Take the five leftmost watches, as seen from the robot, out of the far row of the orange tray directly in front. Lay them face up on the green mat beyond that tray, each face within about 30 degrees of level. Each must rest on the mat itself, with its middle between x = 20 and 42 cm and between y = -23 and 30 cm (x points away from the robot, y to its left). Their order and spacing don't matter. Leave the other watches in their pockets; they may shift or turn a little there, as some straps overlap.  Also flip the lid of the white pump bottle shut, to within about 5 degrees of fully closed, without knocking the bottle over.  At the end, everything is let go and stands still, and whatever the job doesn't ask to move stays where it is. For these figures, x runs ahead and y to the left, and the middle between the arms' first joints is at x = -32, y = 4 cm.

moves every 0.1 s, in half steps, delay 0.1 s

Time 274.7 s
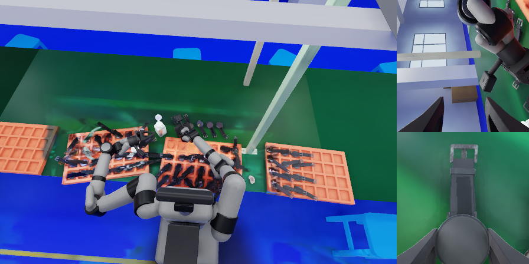C563 R474821420462570561585500553043e539758326 L447766376591512540489599495037e394754279

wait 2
R502504500
R502508500
R500508502
R500510502
R498510500
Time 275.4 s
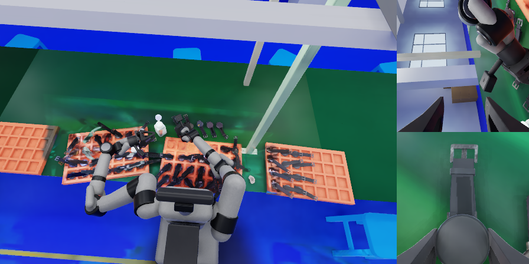C563 R475821420463569562585499553043e539758326 L447766376591512540489599495037e394754279

R496510500e493516490
R496512498e493518490
R496514494
R492512495
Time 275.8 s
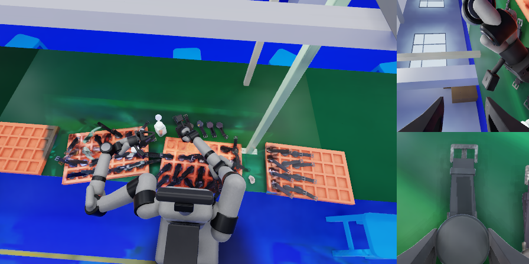C563 R476823421463569562585498552043e538760325 L447766376591512540489599495037e394754279

R492510497
R498514496
R500516496
R502516494
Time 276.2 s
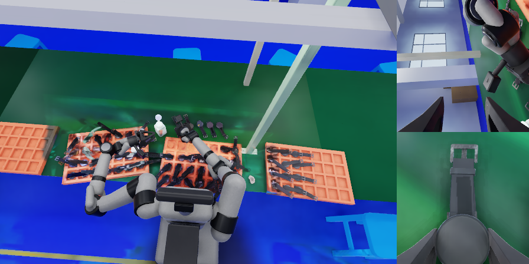C563 R474823421462568563585499553043e537760325 L447766376591512540489599495037e394754279

R500500500500500500490
R500500500
hold
R502506498
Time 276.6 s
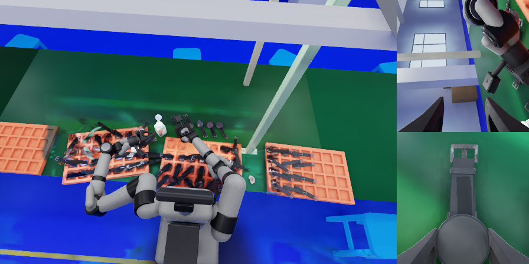C563 R474823421462568563585499553043e536760325 L447766376591512540489599495037e394754279

hold
R500500498500500500518
R498500498500500500518
R502504498498500500514
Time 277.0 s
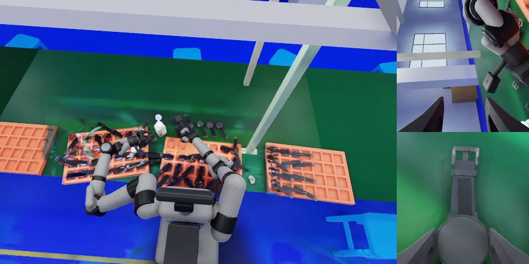C563 R474823421462568563585499553052e536760325 L447766376591512540489599495037e394754279

hold
hold
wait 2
R502490496
R504476494
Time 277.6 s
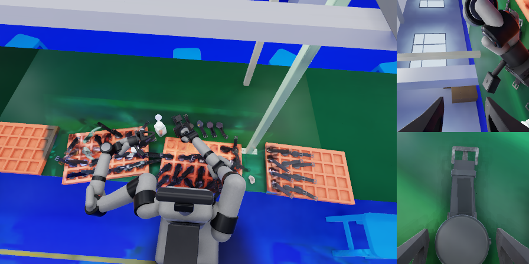C563 R474823421462568562585499553060e537760325 L447766376591512540489599495037e394754279

R502458494502494502500
R502452494504490502500
R494450500508480505500e530500496
R480454505509470509500e524494501
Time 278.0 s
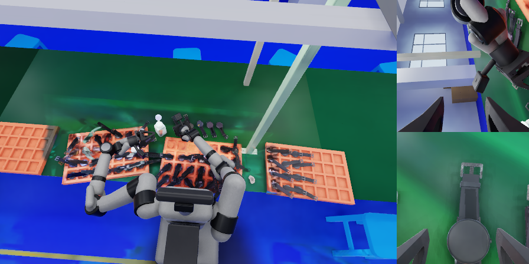C563 R471813420454565561581501559060e542760325 L447766376591512540489599495037e394754279

R475458510511468511500
R477456515513468513500
R475454516513466513500
R475456514513466511500
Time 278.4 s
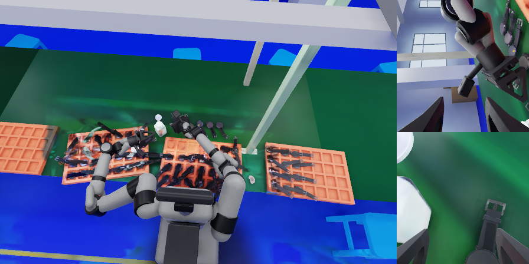C563 R464803421434554552564503577060e544757326 L447766376591512540489599495037e394754279

R475456514513468511500
R473454514511468511500
R481464513509476509500
R478466507508482507500
